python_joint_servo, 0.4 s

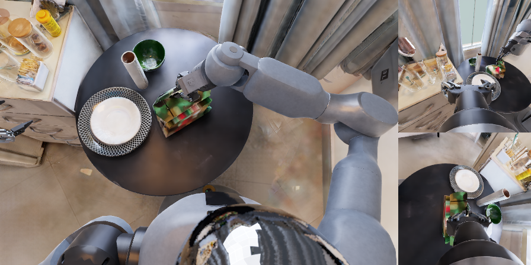R joints 11 69 -46 97 2 -32 -63, 436 149 140, 8 50 -86, 79 50 36, 10. L joints 123 -38 -110 -94 -40 23 75, 307 568 261, 72 -40 -58, -50 -87 -3, 103. Camera 116 45 905, 24 2 -97, 7 -100 0
right.servo_j([0.188, 1.198, -0.804, 1.699, 0.029, -0.552, -1.094])
right.gripper.move(0.010)
left.servo_j([2.140, -0.664, -1.923, -1.632, -0.695, 0.403, 1.305])
left.gripper.move(0.103)

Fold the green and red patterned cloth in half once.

right.servo_j([0.146, 1.281, -0.841, 1.558, -0.012, -0.505, -1.025])
right.gripper.move(0.006)
